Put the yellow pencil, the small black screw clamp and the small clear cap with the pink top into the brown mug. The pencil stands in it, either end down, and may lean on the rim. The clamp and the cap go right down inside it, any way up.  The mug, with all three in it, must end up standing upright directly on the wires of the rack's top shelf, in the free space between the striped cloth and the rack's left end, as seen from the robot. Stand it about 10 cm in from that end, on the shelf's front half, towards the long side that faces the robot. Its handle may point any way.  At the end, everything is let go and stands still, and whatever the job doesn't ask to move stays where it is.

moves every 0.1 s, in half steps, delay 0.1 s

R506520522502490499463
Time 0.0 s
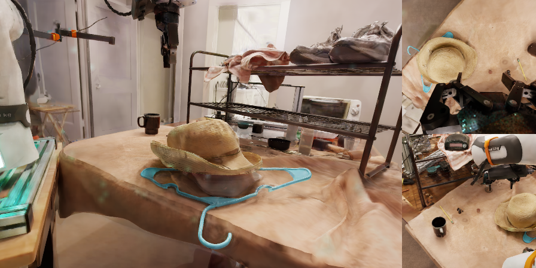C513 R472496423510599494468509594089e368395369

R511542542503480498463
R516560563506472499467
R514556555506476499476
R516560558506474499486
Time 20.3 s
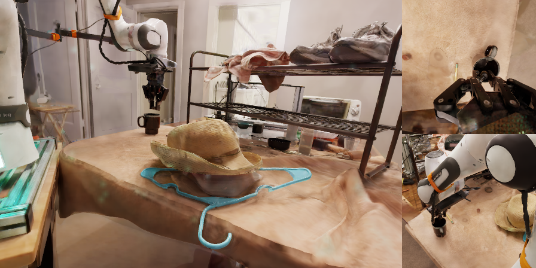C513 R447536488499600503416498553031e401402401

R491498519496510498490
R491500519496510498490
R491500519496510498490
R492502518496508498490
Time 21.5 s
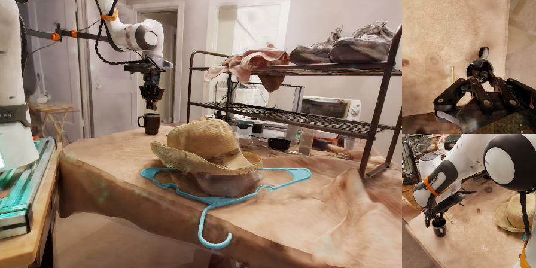C513 R443536490500600501419499559031e401402403

R505500509
R505500504
hold
hold
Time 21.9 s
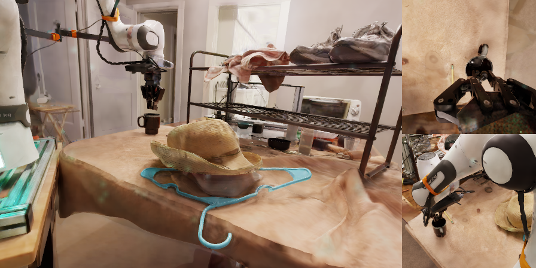C513 R444537492500600500420500560031e401403404

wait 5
R498518497
R497538495
R497552495
R498558497
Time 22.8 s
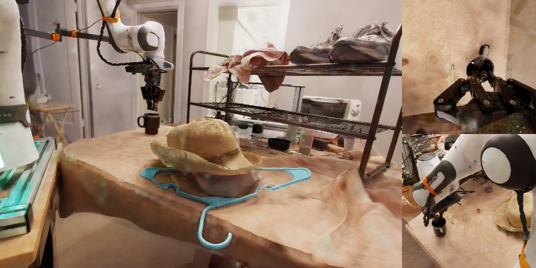C513 R444538491500600499420500559031e402404405

R498554501
R499538503
R500530504
R500524504
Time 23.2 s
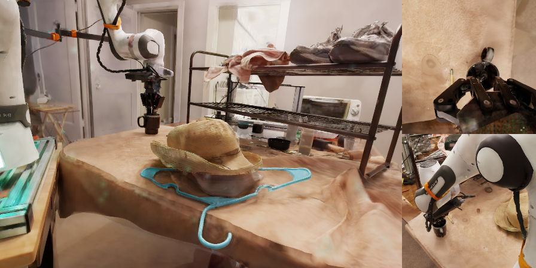C513 R443545490499600498419501559031e405406408

R500522504
R499524505
R498526504
R499526503
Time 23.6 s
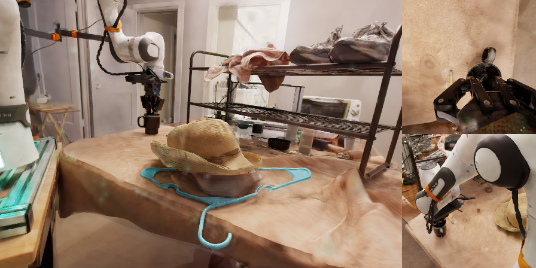C513 R443548490499600498419501559031e406407409

R499522503
R499516503
R499510503
R499506505
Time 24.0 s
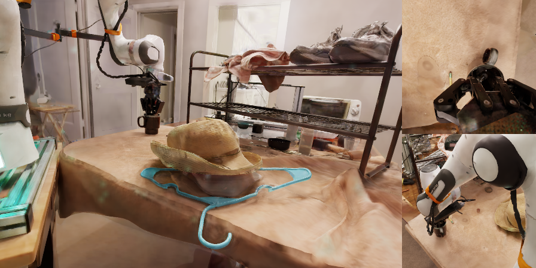C513 R443550490499600498419501559031e407408410

R500504504
R499504503
hold
hold
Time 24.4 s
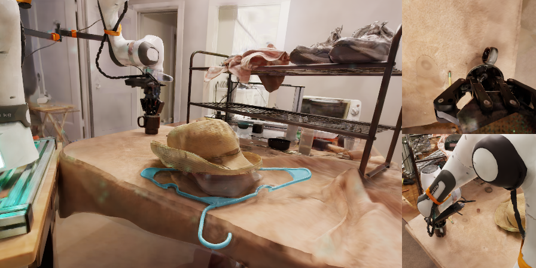C513 R443551490500600500420500560031e407408410

hold
hold
hold
R500498500500500500514
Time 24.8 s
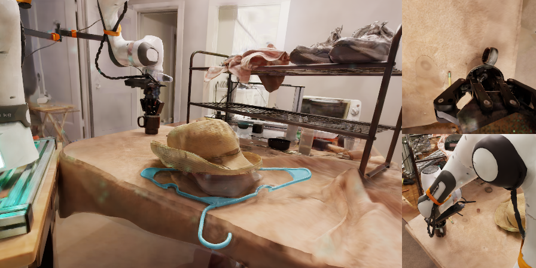C513 R443551490500600500420500560031e407408410

R500498500500500500506
R500498500500500500506
hold
hold
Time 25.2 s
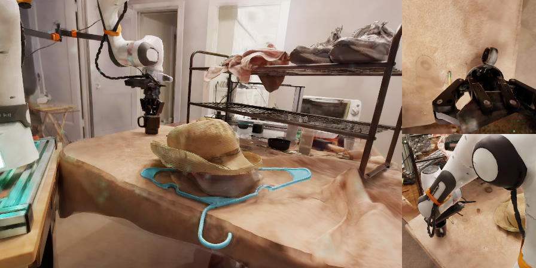C513 R443551490500600501420500560036e407408410

hold
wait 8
R499460498
R499420498
R508390490
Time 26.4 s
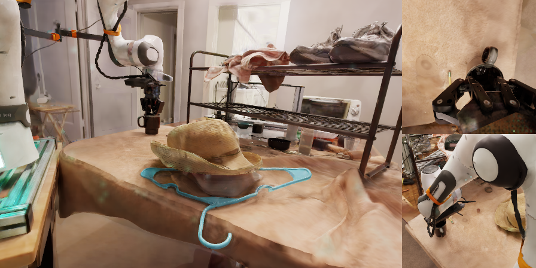C513 R444550491501600501420500560036e406407409

R513372483499502503500
R530406468500506504500
R542448457499508505500
R548490448500508507500
